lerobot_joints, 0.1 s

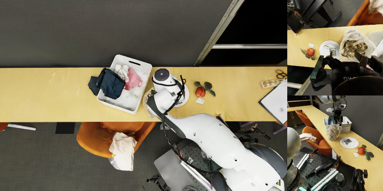R joints 33 33 -30 -98 10 122 33, 642 55 216, -7 -11 -99, 53 83 -14, 88. Camera 455 310 1182, 26 -15 -95, -51 -86 -1
{"j1.pos": 32.9, "j2.pos": 32.8, "j3.pos": -30.2, "j4.pos": -98.2, "j5.pos": 10.4, "j6.pos": 121.5, "j7.pos": 32.9, "grip.pos": 100}

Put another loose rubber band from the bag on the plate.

{"j1.pos": 32.9, "j2.pos": 33.4, "j3.pos": -30.2, "j4.pos": -97.6, "j5.pos": 10.3, "j6.pos": 121.2, "j7.pos": 33.1, "grip.pos": 100}
